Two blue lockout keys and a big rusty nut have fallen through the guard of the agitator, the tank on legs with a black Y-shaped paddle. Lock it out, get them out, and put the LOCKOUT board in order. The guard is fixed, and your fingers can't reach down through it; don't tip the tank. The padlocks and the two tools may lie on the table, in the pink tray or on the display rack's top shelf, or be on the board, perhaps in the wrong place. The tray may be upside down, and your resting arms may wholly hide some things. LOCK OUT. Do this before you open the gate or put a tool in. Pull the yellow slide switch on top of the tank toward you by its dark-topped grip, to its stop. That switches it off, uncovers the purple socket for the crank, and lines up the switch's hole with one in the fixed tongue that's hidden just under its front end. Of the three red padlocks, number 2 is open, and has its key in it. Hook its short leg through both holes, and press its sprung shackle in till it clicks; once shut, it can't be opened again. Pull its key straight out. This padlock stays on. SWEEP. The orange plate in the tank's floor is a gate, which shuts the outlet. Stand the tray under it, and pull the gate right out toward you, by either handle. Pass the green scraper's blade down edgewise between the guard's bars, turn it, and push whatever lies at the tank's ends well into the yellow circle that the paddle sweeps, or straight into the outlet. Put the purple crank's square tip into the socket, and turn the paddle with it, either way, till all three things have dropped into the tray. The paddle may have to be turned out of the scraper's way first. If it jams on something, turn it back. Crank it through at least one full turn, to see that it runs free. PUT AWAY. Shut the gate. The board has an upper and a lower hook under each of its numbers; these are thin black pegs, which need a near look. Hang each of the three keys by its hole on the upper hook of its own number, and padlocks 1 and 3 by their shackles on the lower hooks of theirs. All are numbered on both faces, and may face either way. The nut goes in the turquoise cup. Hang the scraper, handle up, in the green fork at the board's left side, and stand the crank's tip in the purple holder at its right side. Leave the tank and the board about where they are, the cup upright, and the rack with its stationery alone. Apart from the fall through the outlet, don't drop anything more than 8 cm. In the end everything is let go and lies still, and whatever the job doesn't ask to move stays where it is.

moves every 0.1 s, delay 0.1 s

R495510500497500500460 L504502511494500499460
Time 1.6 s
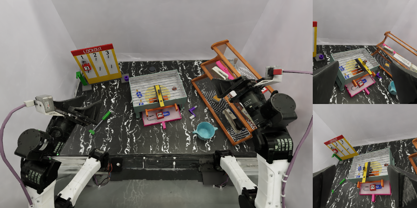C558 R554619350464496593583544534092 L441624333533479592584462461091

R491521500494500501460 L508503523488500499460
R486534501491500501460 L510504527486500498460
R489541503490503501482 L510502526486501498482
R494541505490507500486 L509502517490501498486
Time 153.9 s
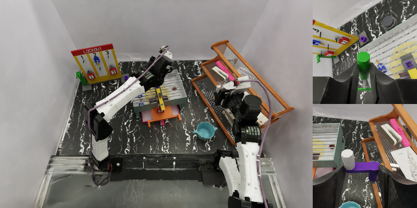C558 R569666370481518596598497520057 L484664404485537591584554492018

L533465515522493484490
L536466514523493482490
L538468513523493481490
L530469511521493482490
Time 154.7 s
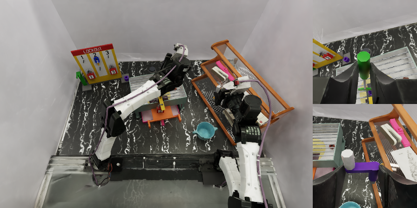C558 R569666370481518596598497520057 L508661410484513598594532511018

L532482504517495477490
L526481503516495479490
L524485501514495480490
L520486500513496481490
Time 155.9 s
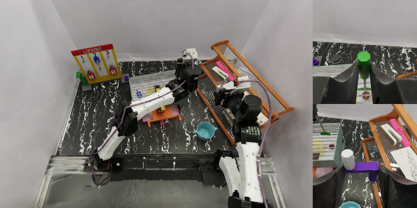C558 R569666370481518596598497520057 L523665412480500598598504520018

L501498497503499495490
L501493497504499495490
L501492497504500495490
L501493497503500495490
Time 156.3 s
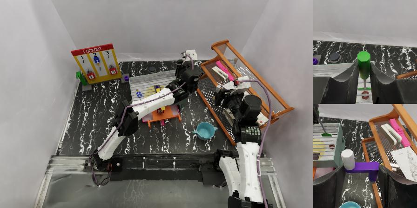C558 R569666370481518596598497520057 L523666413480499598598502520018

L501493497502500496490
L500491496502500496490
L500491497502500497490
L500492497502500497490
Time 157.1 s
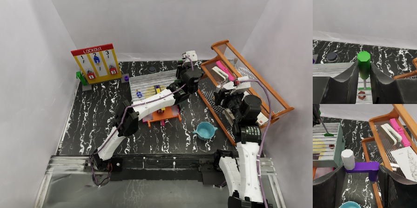C558 R569666370481518596598497520057 L524667412480498598598499520018

L497494499
L497493499
L497493499
L498494499
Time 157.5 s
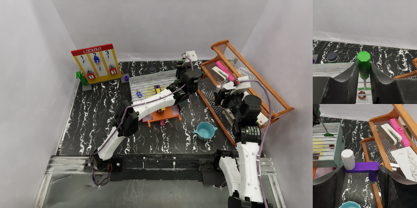C558 R569666370481518596598497520057 L524666412480498598598499520018

L499497500
hold
L500503501
L501503501
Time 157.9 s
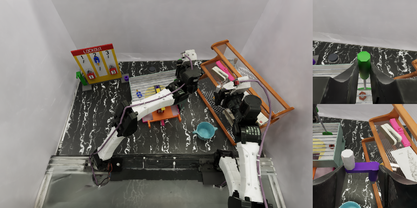C558 R569666370481518596598497520057 L523664412480497598598499520018

L501502501
L501503501
L501503501
L501502501
L500502501
L501504501501499498490
L501507501503499496490
L501513502503499496490
L502520502502499497490
L501521501501499497490
L501521501502499497490
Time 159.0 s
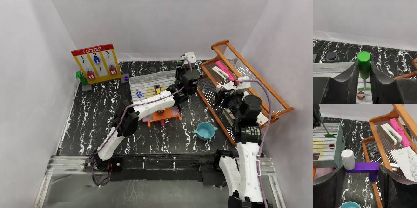C558 R569666370481518596598497520057 L524669412480496598598497520018

L502528502501500498490
L503531502500501499490
L508523503501506499490
L513516504501511499490
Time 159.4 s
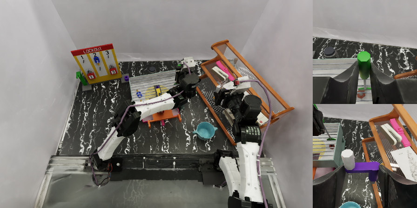C558 R569666370481518596598497520057 L523676412480497598598497520018

L513510504501518499490
L513503503501524499490
L510496500502528499490
L508486499503530496490
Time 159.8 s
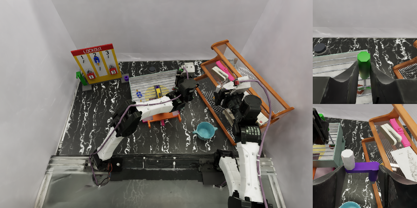C558 R569666370481518596598497520057 L526683412497499600600502503018

L509484498503531495490
L511486498503532496490
L512488497503532496490
L512490496503533497490
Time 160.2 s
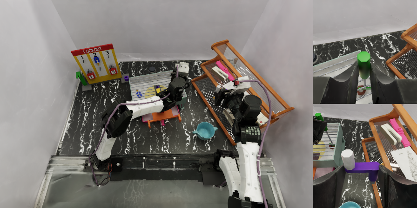C558 R569666370481518596598497520057 L525682412522500597597501478018

L512490495503533496490
L512489494503533496490
L511488492503533496490
L511487491503533496490
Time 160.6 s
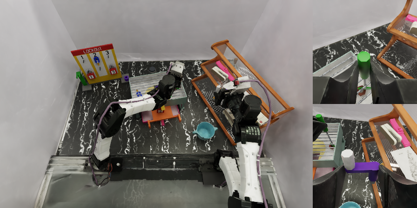C558 R569666370481518596598497520057 L526683413547501588588500453018

L510488490503533496490
L509488489502533497490
L508489488502533497490
L507489486502532497490
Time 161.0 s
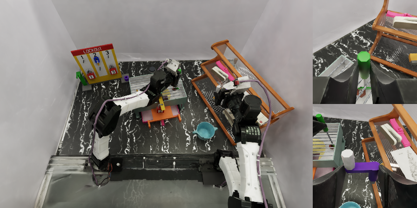C558 R569666370481518596598497520057 L526683414569502573573499431018

L506490485502532497490
L506491485502533497490
L507491486502533498490
L508491487502533498490
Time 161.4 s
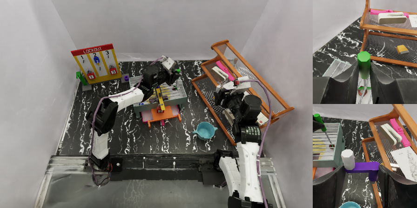C558 R569666370481518596598497520057 L525682413584501554554498416018

L511494490501530498490
L511504495499526499490
L513510501498516500490
L515511506498508500490
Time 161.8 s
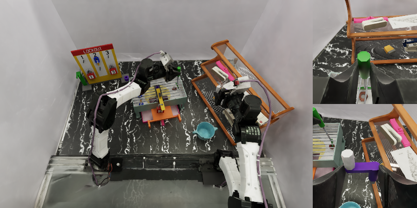C558 R569666370481518596598497520057 L528678413594497534534500406018

L512509505498503500490
L510508506
L510509505500502499490
L510512505
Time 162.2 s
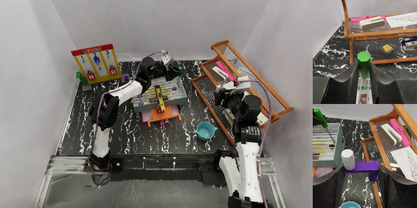C558 R569666370481518596598497520057 L529679414594497533533500406018

L509515504
L508514502499502499490
L507511501
L507512500500502499490
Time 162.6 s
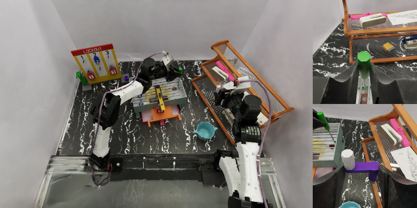C558 R569666370481518596598497520057 L529682415594498533533499406018

L507513500
L507514500
L506515500
L506514500
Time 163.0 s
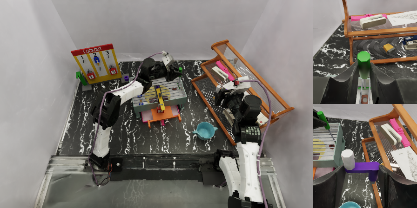C558 R569666370481518596598497520057 L530682415594497533533500405018

L505512499
L503508498
L502501498
L500498498
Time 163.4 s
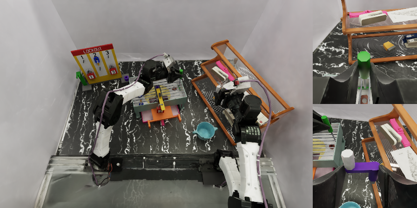C558 R569666370481518596598497520057 L531685416595498532532499405018

hold
hold
hold
hold
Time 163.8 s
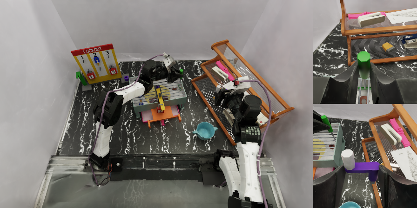C558 R569666370481518596598497520057 L531685415595497531531499405018

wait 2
L493500498501500500490
L486499497
L479498495501501499490
L474498494
L471498494
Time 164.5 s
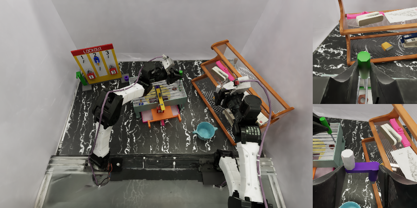C558 R569666370481518596598497520057 L529686413595495530530500405018

L469499494
L470499494
L470499494
L470499494
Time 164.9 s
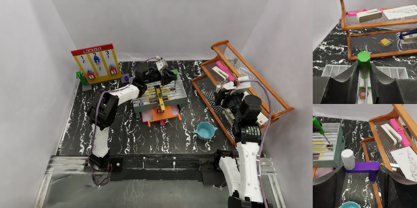C558 R569666370481518596598497520057 L521686412595495529529500404018

L472499494
L478499496
L481499496
L483499497498500502490
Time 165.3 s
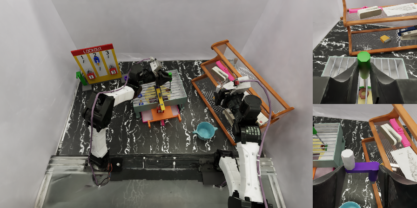C558 R569666370481518596598497520057 L515686411596495529529500404018

L483499497
L483499497498499502490
L485500498498499502490
L486500498498499502490
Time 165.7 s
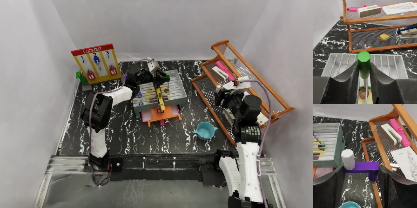C558 R569666370481518596598497520057 L512686410596495529529500404018

L486501499498498502490
L486501499497498502490
L488501500497498502490
L490501500498499502490
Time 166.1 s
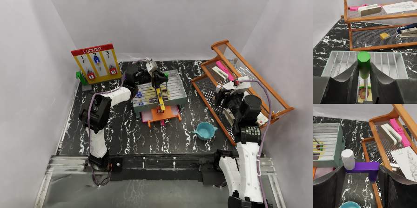C558 R569666370481518596598497520057 L510686410595495529529500404018

L492500500498499502490
L492501500498499502490
L492501500498498502490
L493501500498498502490
L493501500498498502490
L496501501
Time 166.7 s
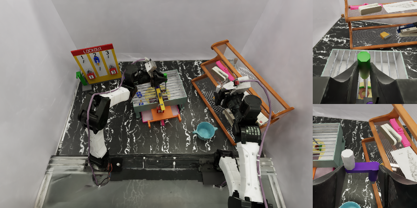C558 R569666370481518596598497520057 L509686409595496530530498405018

hold
hold
hold
L506498501497499502490
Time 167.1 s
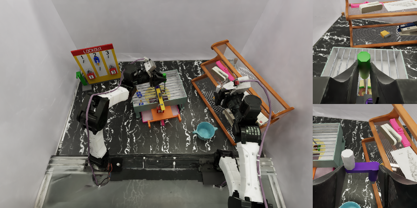C558 R569666370481518596598497520057 L508686409595497531531498405018

L511497502494499505490
L514488504495499504490
L514481507498498502490
L511478509502494500490
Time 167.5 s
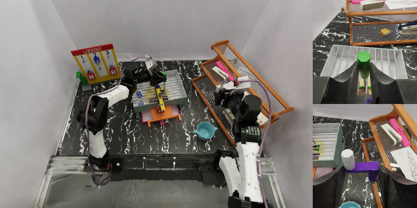C558 R569666370481518596598497520057 L509686410594503533533494406018

L508475513506489498490
L505476512507483497490
L503474511508477496490
L501476507507474496490
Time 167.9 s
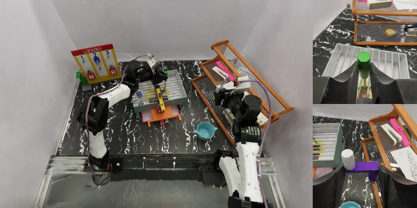C558 R569666370481518596598497520057 L509685412590506543544494410018

L500478505507472496490
L498479507507471496490
L496479509507470495490
L495478509507470495490
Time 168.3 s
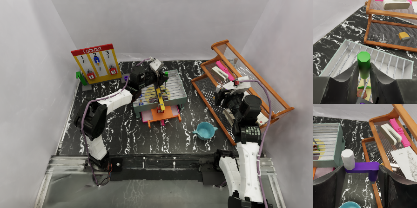C558 R569666370481518596598497520057 L509686411577508563563497423018

L494477509507470494490
L494475508507470493490
L493476507507469493490
L493476506507469493490
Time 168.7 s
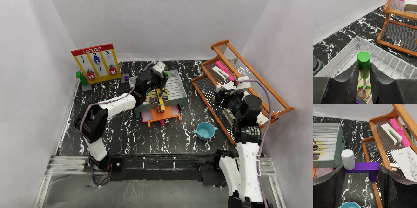C558 R569666370481518596598497520057 L508686410559509580580501441018

L492476505507469493490
L492476505506469492490
L493477505506469492490
L494479506506469493490
